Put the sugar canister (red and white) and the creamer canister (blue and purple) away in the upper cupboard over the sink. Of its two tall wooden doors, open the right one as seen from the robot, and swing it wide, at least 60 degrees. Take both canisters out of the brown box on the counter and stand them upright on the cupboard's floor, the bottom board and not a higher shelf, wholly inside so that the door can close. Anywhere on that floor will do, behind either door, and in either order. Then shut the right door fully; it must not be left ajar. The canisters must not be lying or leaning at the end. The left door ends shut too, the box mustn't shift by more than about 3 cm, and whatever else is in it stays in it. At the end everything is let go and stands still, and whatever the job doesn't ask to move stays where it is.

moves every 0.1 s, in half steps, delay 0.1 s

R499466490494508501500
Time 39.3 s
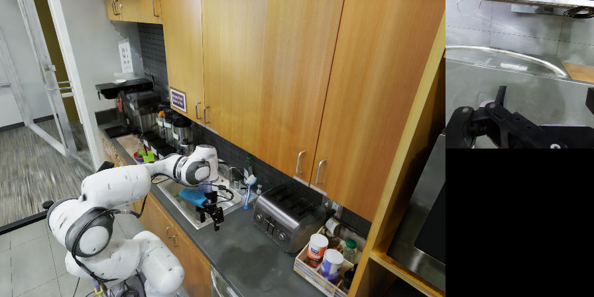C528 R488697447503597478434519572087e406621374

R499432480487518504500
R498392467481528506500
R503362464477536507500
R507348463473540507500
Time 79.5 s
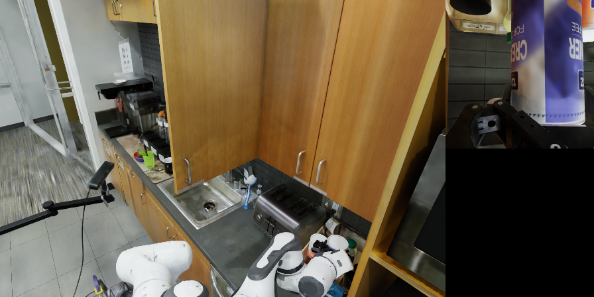C528 R613704428558533575421501561076e478663332

R392504496506484497490
R383512503504482501490
R399512505502486500490
R392514508502486502490
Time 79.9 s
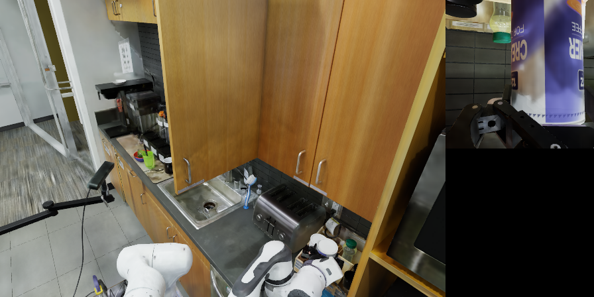C528 R601704425555529578418501557076e466669326

R386516512500484502490
R375520514499482504490
R391518514499484504490
R388512512499486504490
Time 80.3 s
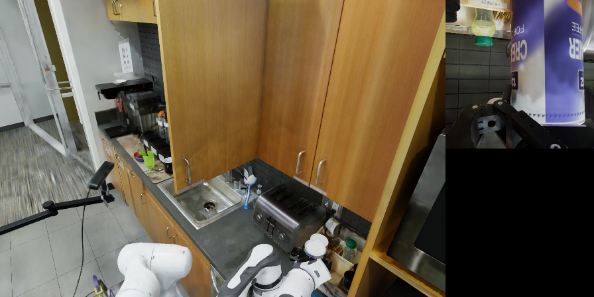C528 R588705425550530581415501552076e455669323

R383504513499484504490
R375502514499484506490
R390502512499486506490
R376482508497484508490
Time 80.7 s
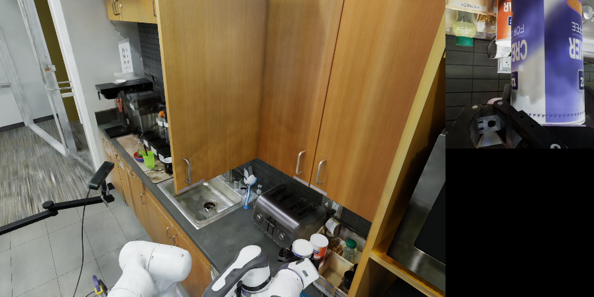C528 R577704425546531583412502548076e445669322

R360460506493480509490
R354428510493480511490
R356406508492482513490
R365394517494488515490
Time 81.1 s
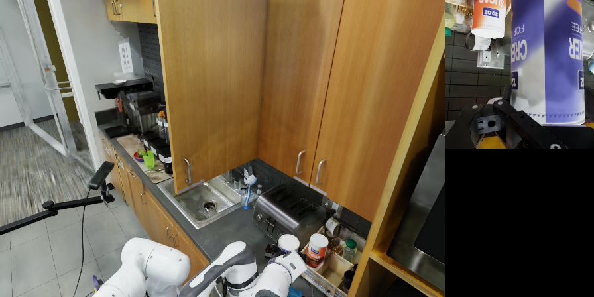C528 R563695424539535585409505540076e430667324

R373390530498490516490
R379392549500494516490
R383394562502496516490
R387402580502498518490
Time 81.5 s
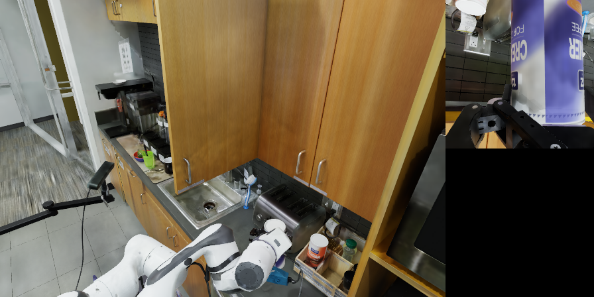C528 R548674424537540583408508538076e414665329

R391408593501498520490
R406406591501500520490
R419402582501504520490
R434394562504508519490e483454526
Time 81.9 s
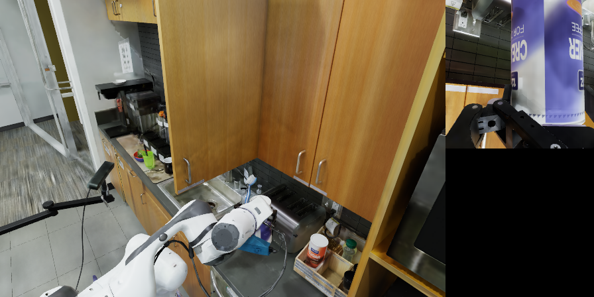C528 R535654434539542582409508540076e408665332

R446384546506510519490e484448530
R446382529504510519490
R447386519501510520490
R442392513499510520490
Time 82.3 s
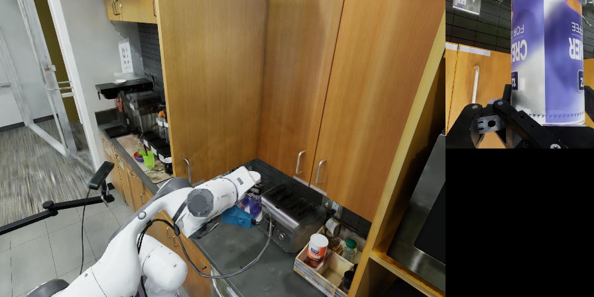C528 R525630439545539580412508546076e404662335

R438396508499510522490
R433404506499510522490
R429408501497512524490
R424416498497512524490
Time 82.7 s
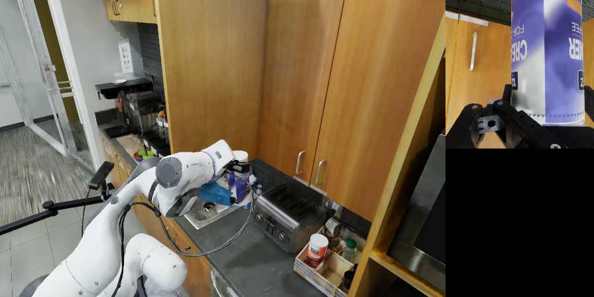C528 R512609436550538578415508552076e400660338

R420418498497512522490
R416424495499512522490
R412430495499512522490
R406438492499510522490
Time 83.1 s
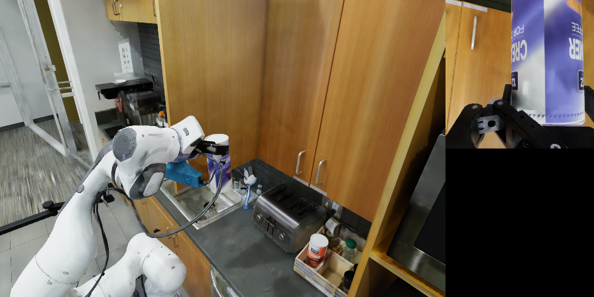C528 R496591431556538573419507558076e394659343

R402444492499510522490
R413460499499506520490e472470545
R426476509499504520490
R439486516499502520490
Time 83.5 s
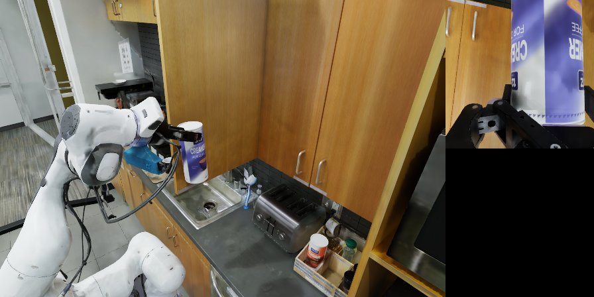C528 R474578426561538569423507564076e389659348

R467500522499500522490
R468502530501496522490
R463504536501494522490
R453502538501492520490
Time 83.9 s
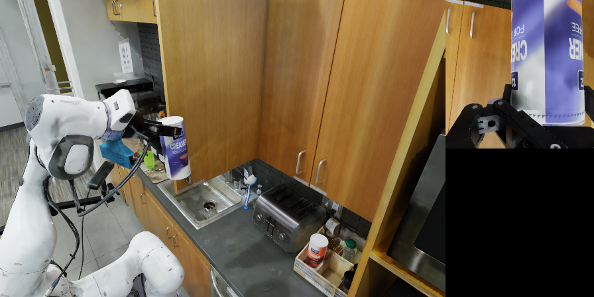C528 R463575425562538568425507565076e386660351

R467506538499494520490
R466508546499492520490
R464508558499490520490
R459508567499490520490
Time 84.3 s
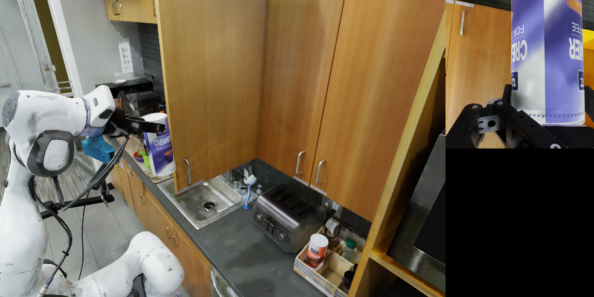C528 R450573427561538570423507563076e385660352

R476510561499490520490
R483510572499490520490
R487510585499486520490
R488510597497484522490
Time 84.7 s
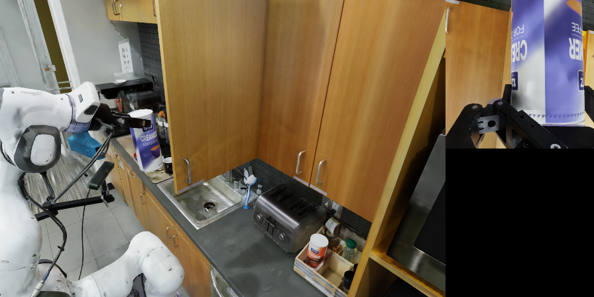C528 R440572432559538572421507561076e384660353

R501508589497488522490
R502504595499486520490
R505500599499482520490
R509498602499482522490e523442511
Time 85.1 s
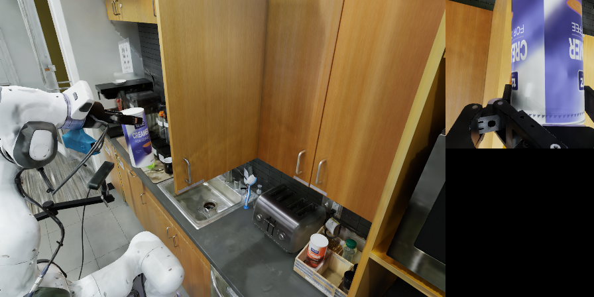C528 R430573442554538575417508556076e383660354

R514498597499482522490
R524498582499484522490
R525498574497484522490
R526500566497484524490
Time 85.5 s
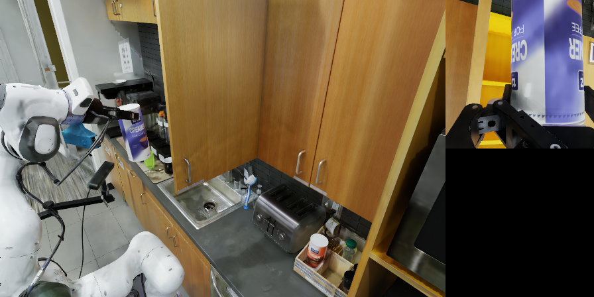C528 R426573449551538577415508553076e383659354

R526500564499484524490
R528500562499486524490
R533500559499488522490
R533500557497488522490
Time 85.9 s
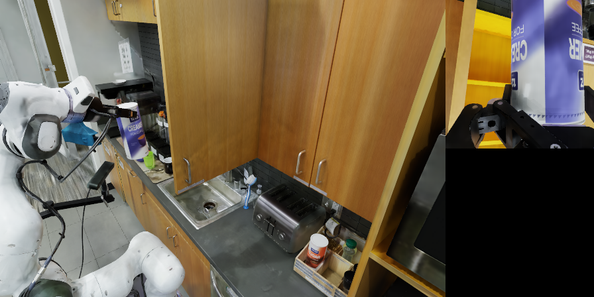C528 R423573452548538579413508549076e384658354

R533500557497488522490
R533500557497488522490
R538500553499490522490
R542498548499492522490
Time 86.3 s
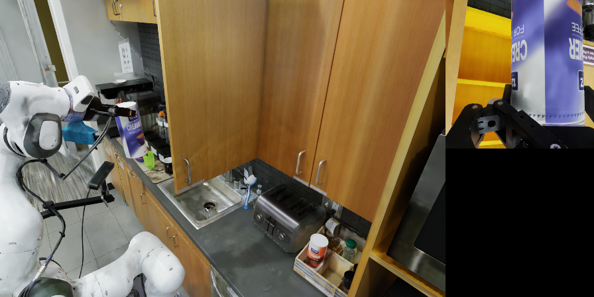C528 R421573455546538580412508547076e384657354

R545500544499492524490
R545500542499492524490
R547500542497492524490
R547500540497492522490
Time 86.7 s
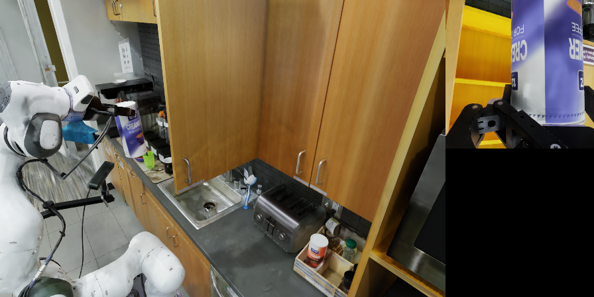C528 R421573456546538580412508546076e385656354

R548500536497494520490
R541500529498496516490
R526502519497498510490
R509504509
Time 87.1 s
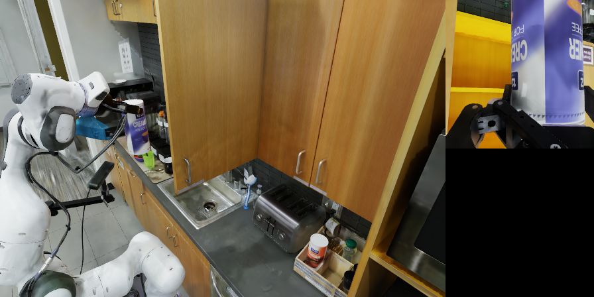C528 R428573461539543581410500544076e387652355

R496504499
R489500493
R489500491
R491504493
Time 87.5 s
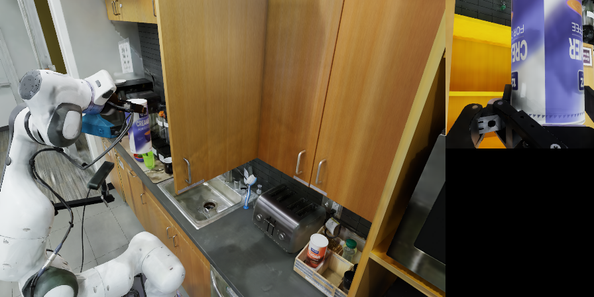C528 R428572461538544581410499543076e388650355

R495508493
R501508496
R504508497
R506506499
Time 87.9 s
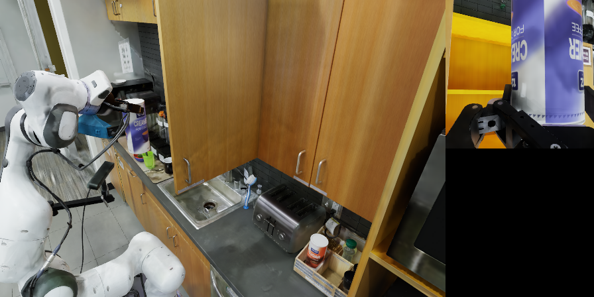C528 R426572461539543581410500543076e387651355

R508504499
R508504499
R508504499
R506502499
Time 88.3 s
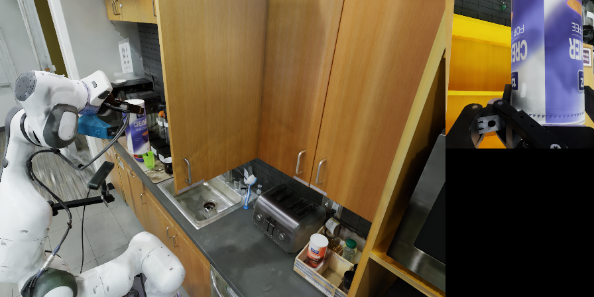C528 R426573461539544581410500544076e387651355

R504500499
hold
hold
hold
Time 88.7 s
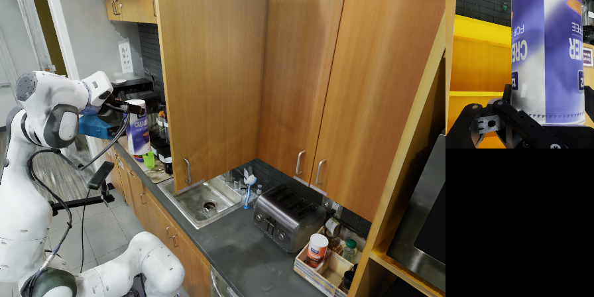C528 R427573461540544581410500544076e386651356

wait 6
R515498524500508500490
R528498548500518500490
R543498572500530500490
R553496591500536500490
R560494598498540500490
R550490579498532500490
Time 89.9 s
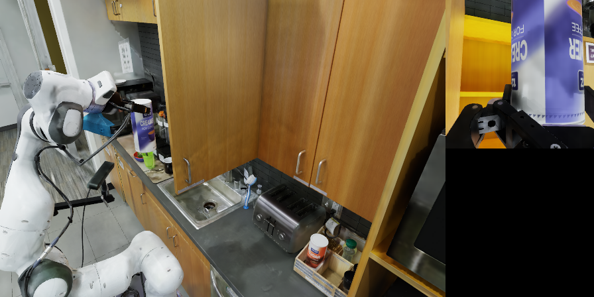C528 R432574468549543576416500554076e383650362

R551488571500530500490
R552486567500528502490
R554486569502528502490
R545484560502522502490
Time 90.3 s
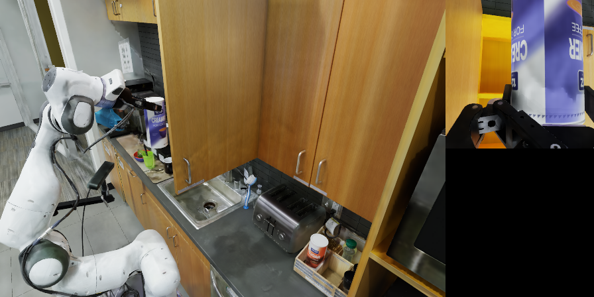C528 R441576479561544567426501567076e378648374

R548486565502522502490
R554486567500522502490
R559488574500524500490
R548486565500520500490
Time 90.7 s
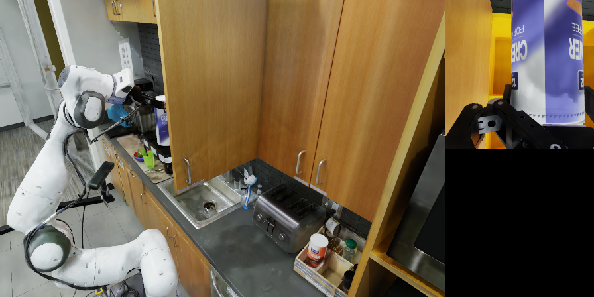C528 R449577487568544559434500575076e377645382

R552488567502520500490
R554490565502520500490
R560492570502520500490
R549490561502516502490
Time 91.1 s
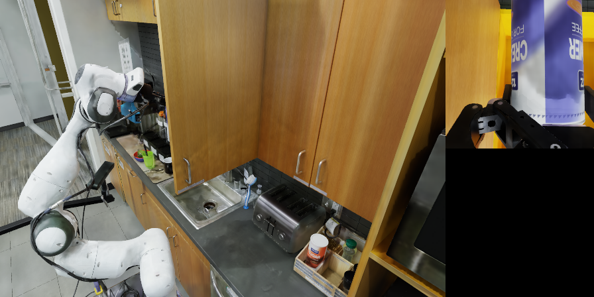C528 R457579496574543552442501582076e377642392

R550490563502516502490
R554490565502514500490
R559492572502514500490
R549490561502512500490
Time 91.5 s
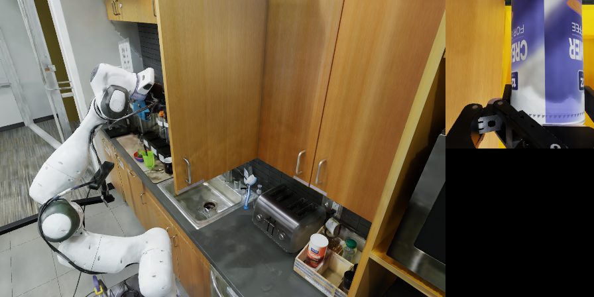C528 R466581504578544545449501586076e378640401

R552492563502512500490
R554492563504510501490
R558494570504510501490e542458548
R547492560504508501490
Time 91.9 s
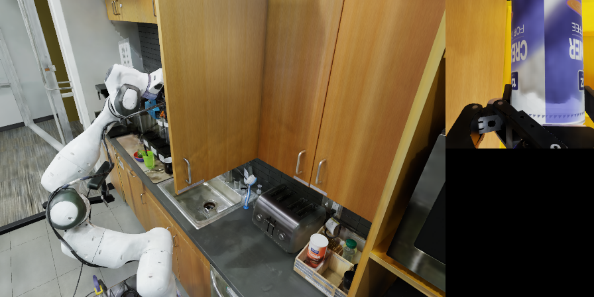C528 R475583512581543540455501589076e380637408

R550494563504506501490
R552494565504506501490
R560496570504506501490
R549494561504506501490
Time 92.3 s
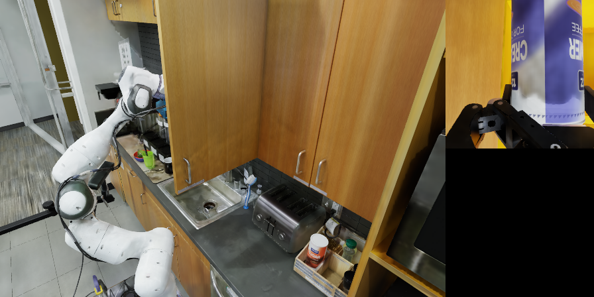C528 R486587520583543537459501591076e384634416

R553494561
R555494561
R558498566504502501490
R547494556
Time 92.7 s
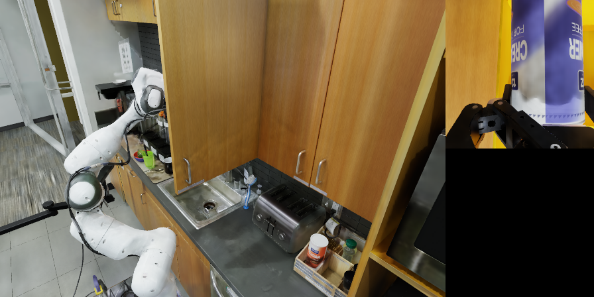C528 R494590527584542535461502592076e388632422

R549496557
R553496559
R558500564
R547496556
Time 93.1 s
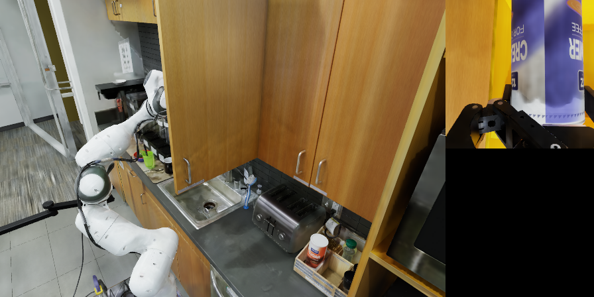C528 R504593533584543533462502593076e393630428

R551496555
R553494555506496503490
R559494560506496503490
R548490552506496503490
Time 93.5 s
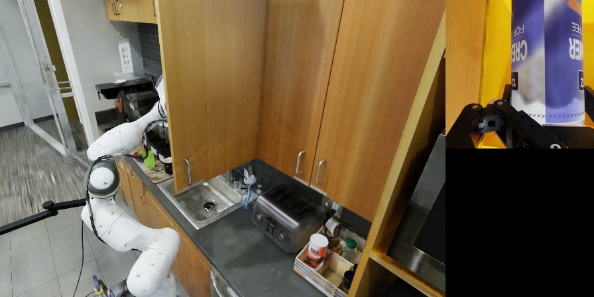C528 R515598540584543533462503593076e399628434

R554482553506494503490
R558476554506490501490
R565472557506488501490
R552470549506488501490
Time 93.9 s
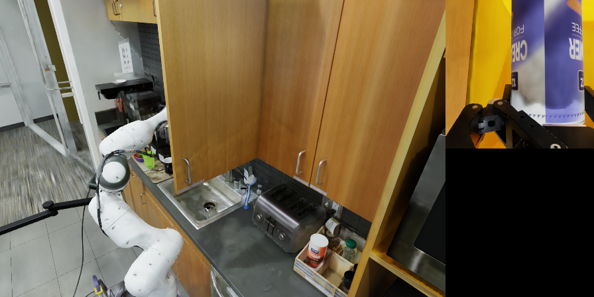C528 R524601545584543534461502592076e406626438

R556472548506486501490
R556472550504484501490
R562474552504482501490
R549472547504484501490
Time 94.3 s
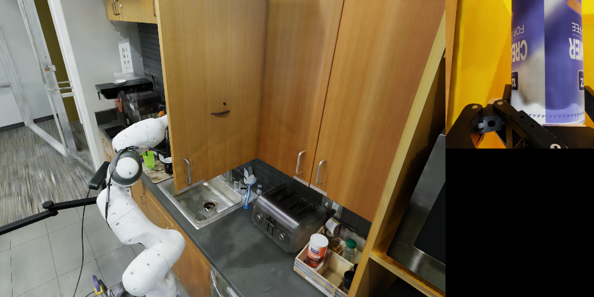C528 R536603550582543537458502591076e415623441

R537480541506486501490
R520486537506488501490
R508492535506490499490
R498490532504490499490
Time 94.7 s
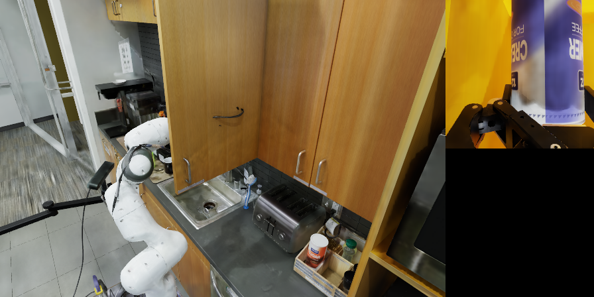C528 R545607554580544541454501589076e422622444

R491490527504492499490
R487490521504494499490
R484490516504494499490
R482488514506494499490e504488484
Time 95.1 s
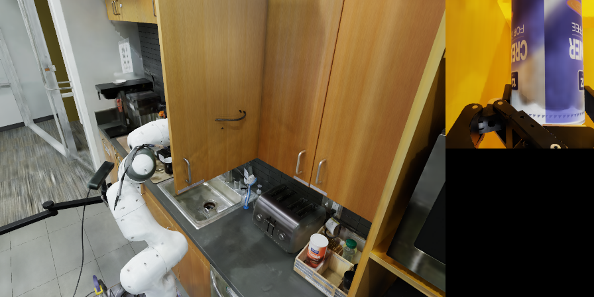C528 R547610556580543541453502588076e423622445

R480484514506494499490
R478486513506494501490
R476490513506494503490
R476494513506496503490
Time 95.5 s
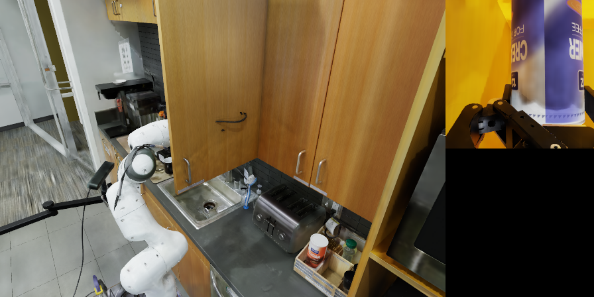C528 R547611556581542542453503588076e423622445

R476494511506496503490
R476494511505496505490
R476494511505496505490
R476494511505496505490
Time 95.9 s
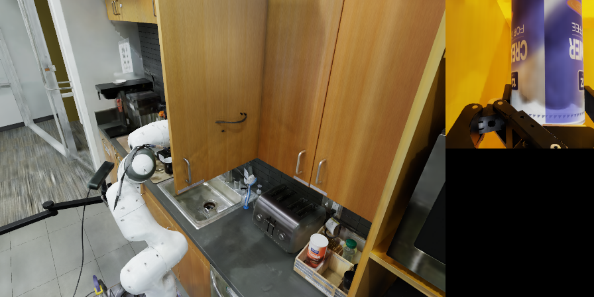C528 R547611556581541542453503588076e423622444

R476494511505496505490
R476494511505496505490
R477494509505496505490
R481494510503498504490
